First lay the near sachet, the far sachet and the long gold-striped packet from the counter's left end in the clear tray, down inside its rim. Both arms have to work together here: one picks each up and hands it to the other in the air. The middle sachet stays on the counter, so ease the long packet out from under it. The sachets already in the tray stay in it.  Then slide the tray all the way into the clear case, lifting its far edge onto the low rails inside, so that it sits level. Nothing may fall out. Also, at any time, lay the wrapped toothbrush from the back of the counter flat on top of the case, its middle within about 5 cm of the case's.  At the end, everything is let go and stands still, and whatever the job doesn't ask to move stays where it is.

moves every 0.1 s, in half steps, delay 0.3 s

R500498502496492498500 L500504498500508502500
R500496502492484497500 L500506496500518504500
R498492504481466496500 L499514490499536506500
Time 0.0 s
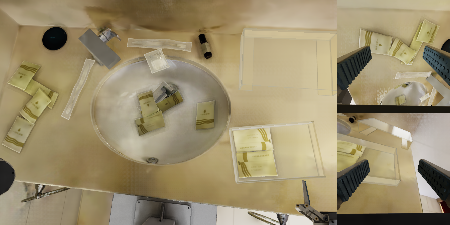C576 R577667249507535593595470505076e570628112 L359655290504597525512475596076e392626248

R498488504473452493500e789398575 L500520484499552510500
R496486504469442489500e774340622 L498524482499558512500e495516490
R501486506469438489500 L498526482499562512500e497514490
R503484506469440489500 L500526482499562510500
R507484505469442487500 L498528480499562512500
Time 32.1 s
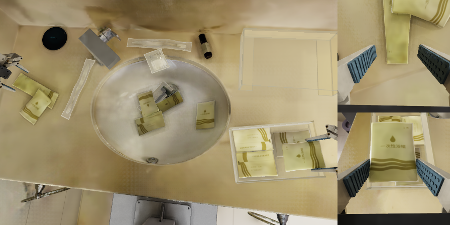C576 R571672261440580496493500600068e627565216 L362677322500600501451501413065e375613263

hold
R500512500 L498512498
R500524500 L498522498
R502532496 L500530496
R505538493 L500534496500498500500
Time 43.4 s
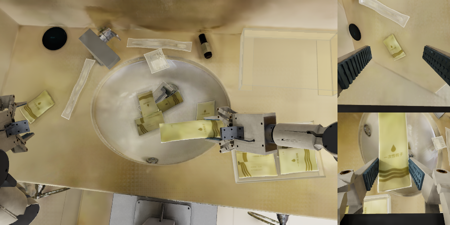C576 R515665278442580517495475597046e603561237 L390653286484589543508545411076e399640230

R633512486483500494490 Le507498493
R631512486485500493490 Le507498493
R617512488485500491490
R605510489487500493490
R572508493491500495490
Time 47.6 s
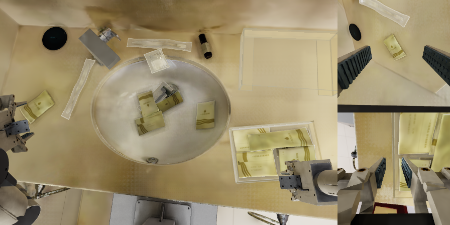C576 R557675246500600499493501600027e575534230 L390653286484589543508545411076e400639229

hold
R502514502
R500530504
R500536500
R500534498
R500518498498500500473
R500504500498500500473
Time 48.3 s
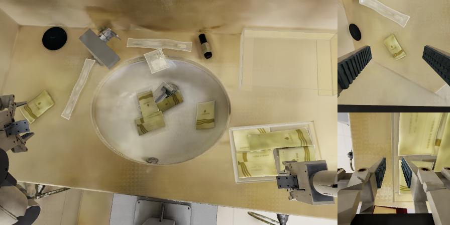C576 R557680246501600500493500600027e574537233 L390653286484589543508545411076e400639229

R500500502500500502485
hold
hold
hold
hold
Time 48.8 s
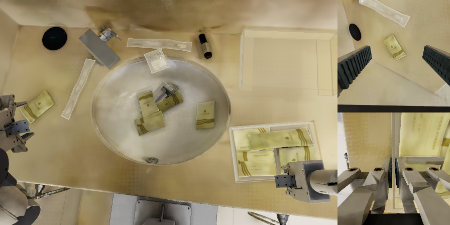C576 R558682246500600499493501600004e574540235 L390653286484589543508545411076e400639229

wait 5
R504498502506506499497
R508494503510512499497
R515494531506512499497
R520498558502512500497
R521500568500512500497
R521500568500512500497
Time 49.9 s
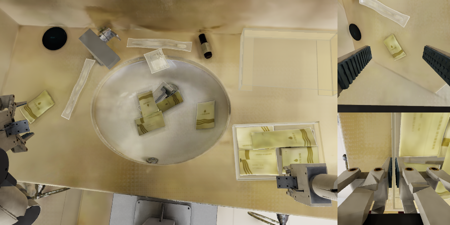C576 R560681249500600504499496600004e575540235 L390653286484589543508545411076e400639229

R519498566502510500497
R517498565502508500497
R510500561
R506500558498500500497
R506498558
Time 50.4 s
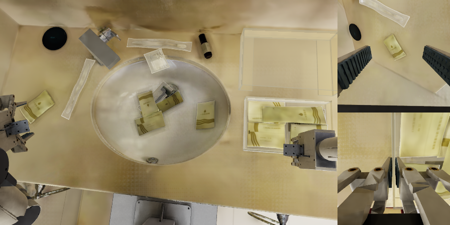C576 R565681267501600504510496599004e578543237 L390653286484589543508545411076e400639229

R506498558498500500497
R506500558
R506500558
R506498558498500500497
R506498556
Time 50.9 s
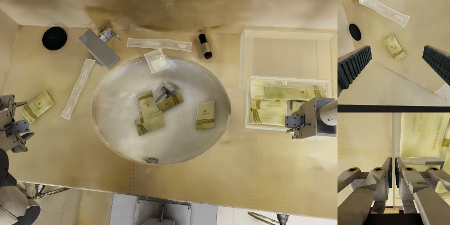C576 R567681283501600502510498599004e577550241 L390653286484589543508545411076e400639229

R506500556498500500497
R506500556
R502502542
R501506526498500500497
R501504512498500500514
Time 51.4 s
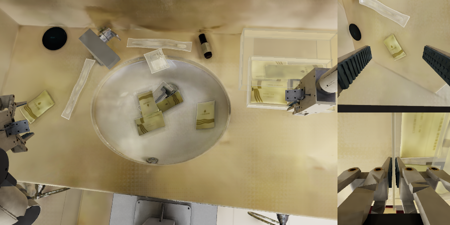C576 R569680298501600500510500600004e575560246 L390653286484589543508545411076e400639229

R500502502500500500513
R500498500500500500510
hold
hold
hold
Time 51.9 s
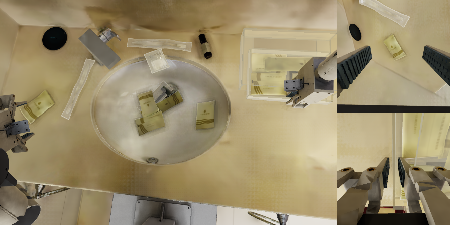C576 R569681301501600499510501600016e574565247 L390653286484589543508545411076e400639229

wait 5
R500486500
R500472500
R498472496507512507500
R497476490515524512500
R495484486524538520509
R492494485529548525509
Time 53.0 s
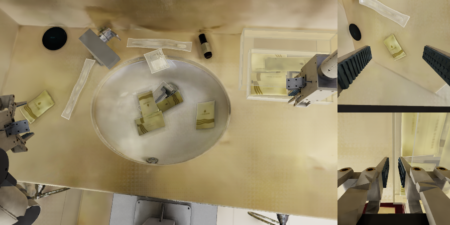C576 R568676301498600502513498599016e578560245 L390653286484589543508545411076e400639229

R494500481529550525512
R494502481531548525507
R494504483531548527510
R496508484529550529507
R497512490529550527508
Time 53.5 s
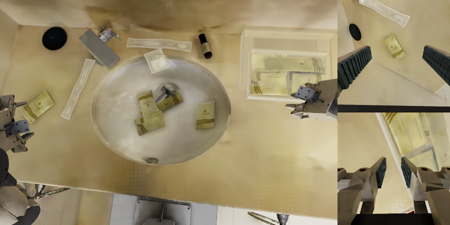C576 R567675298485593533555480581029e596553235 L390653286484589543508545411076e400639229

R499516492529550527505
R501518494529550527506
R501520494529550527500
R498522496529550527506
R498524496529548527505
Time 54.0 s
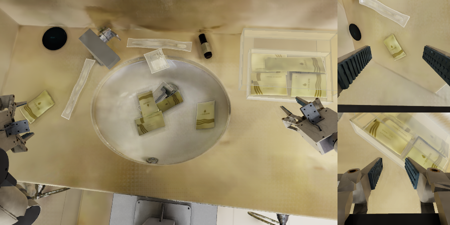C576 R567676298488573567590480539040e618574227 L390653286484589543508545411076e400639229

R498522496527542523506
R498518498522538520500
R497512514511520511500e468544517
R499512526502506504500
R504502538
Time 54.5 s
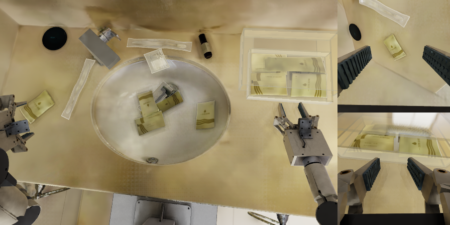C576 R568680298508551586600498492048e615599231 L390653286484589543508545411076e400639229

R502500540
R504498540
R504500540
R503500532
R502498524
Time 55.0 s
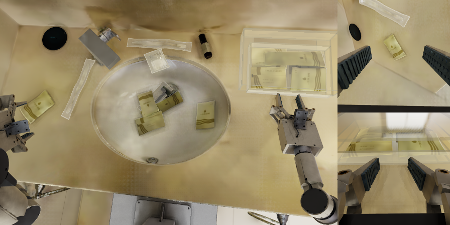C576 R568682307509550586599500490048e611602234 L390653286484589543508545411076e400639229

R502500518
R502500516
R501500510
hold
hold
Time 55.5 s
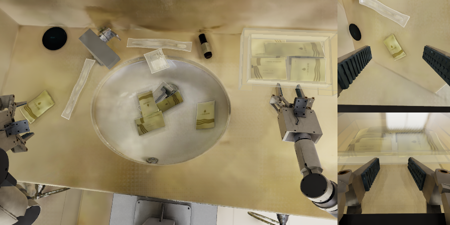C576 R569682314509550586599500490048e610601235 L390653286484589543508545411076e400639229

hold
R498498484
R497498468
R485488455500494498500
R474476446498490498500
R449444473497476494500
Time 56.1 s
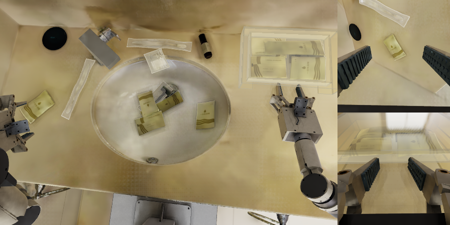C576 R569681311509550586599500490048e611599235 L390653286484589543508545411076e400639229

R424416504497462490500
R407432536497454490500
R396458559497450488500
R393478575497454488500
R392492582497456490500
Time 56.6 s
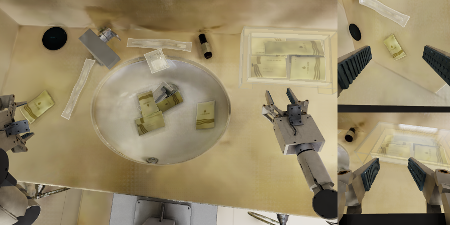C576 R551668308488553584598494519048e611590236 L390653286484589543508545411076e400639229

R392498584497454488500
R394500583497452488500
R394508581497460490500
R396518581497468492500
R403524570500474496505
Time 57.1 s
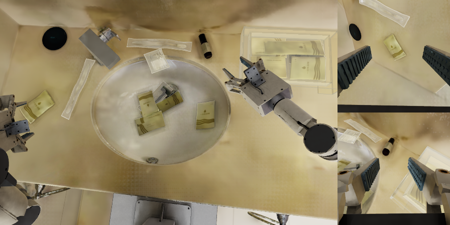C576 R521666329458560569578485561048e599585243 L390653286484589543508545411076e400639229

R414530561500482496505
R440524540498488498505
R462512524498492500500
R483506512
R494502501
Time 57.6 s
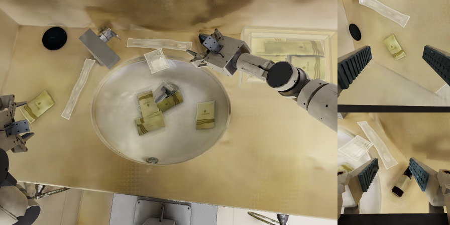C576 R498672346447563557562482577053e578597251 L390653286484589543508545411076e400639229

hold
hold
hold
R497512506
R491524511
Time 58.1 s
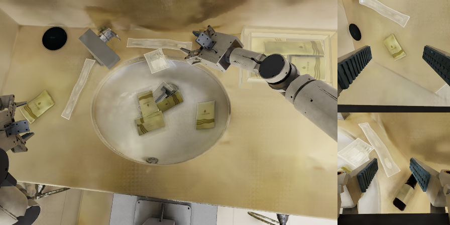C576 R496673348446563556561483578054e571600251 L390653286484589543508545411076e400639229

R491530507498500502500
R494532505
R496528502
R496524500
R498514500
R500504500
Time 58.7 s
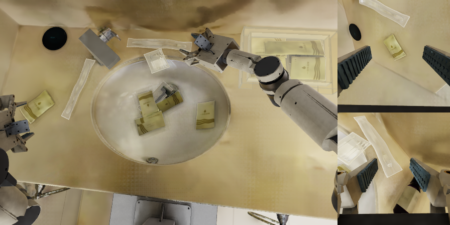C576 R495680350446563556561484578054e565604251 L390653286484589543508545411076e400639229

hold
hold
R500500498498502502492
R500502496496504504492
R502502498494506505486
R500500498494506505491
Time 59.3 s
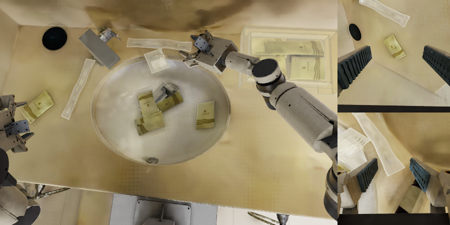C576 R495682349446563556561485577052e563606250 L390653286484589543508545411076e400639229

R500498496496506502494
R501498494498506502500
R503498492500508502500
R503498488500514500500e524482503
R504498481500520500500e526484501
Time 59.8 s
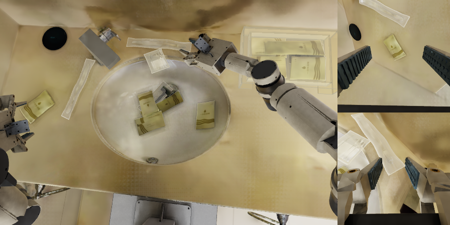C576 R495682349447563556565489575039e565605250 L390653286484589543508545411076e400639229

R505500475500522500500
R504500479500518500500
R504500483498514500500
R501500492498508500500
hold
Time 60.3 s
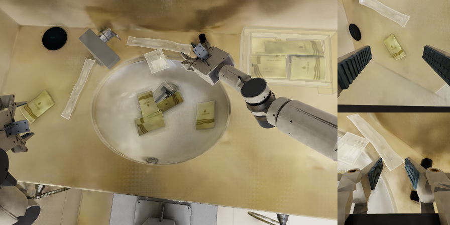C576 R496681344457563565577488562038e571603251 L390653286484589543508545411076e400639229

Re506510497
Re506510497
hold
hold
hold
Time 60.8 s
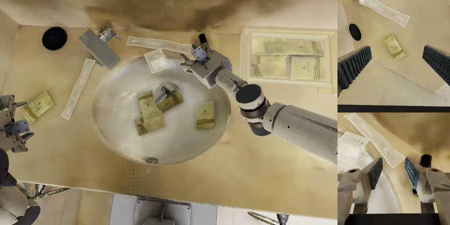C576 R496681343460563566579489560038e571602251 L390653286484589543508545411076e400639229

hold
hold
hold
hold
R498500502502492500514
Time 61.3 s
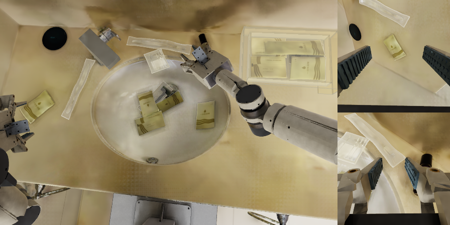C576 R496681343460563566580489559038e572602250 L390653286484589543508545411076e400639229

R497500506502486500514
R497500512504480498513
R493498515504472498505
R489500513504472498500
R485502514504474498500
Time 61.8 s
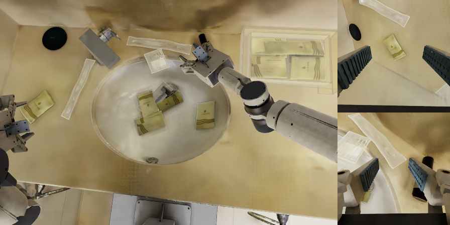C576 R495681345453563562573487568053e570604250 L390653286484589543508545411076e400639229

R481504512502480498496
R481504510504486498500
R488502503502492500489
R496500498500498502491
R498500498500500500486
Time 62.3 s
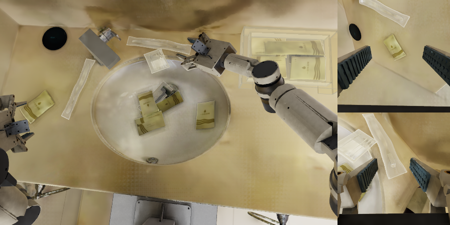C576 R491682348442562553556483581052e563606250 L390653286484589543508545411076e400639229

R500500498500500500491e494490501
R500500498500500500487
R500502498500500498491
R498500498502498498487
R500502496502498498491
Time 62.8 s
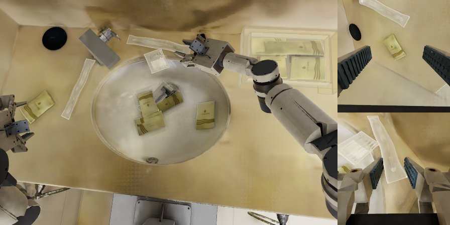C576 R491682347441562552556484581033e559606250 L390653286484589543508545411076e400639229

R502502498500498498486
R502502498500498498486e492488501
R501492494502500498487
R503486488
R505482485
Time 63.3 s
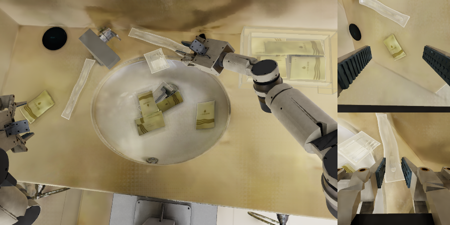C576 R490681347441562552556485582026e561605250 L390653286484589543508545411076e400639229

R508484483
R509494489
R508506495
R504510496
R504510496
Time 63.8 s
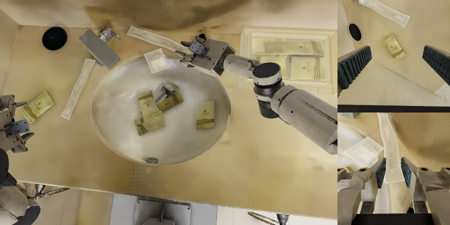C576 R490676344441561553555483582026e567600251 L390653286484589543508545411076e400639229

R506510495
R506510495
R502506498
hold
hold
hold
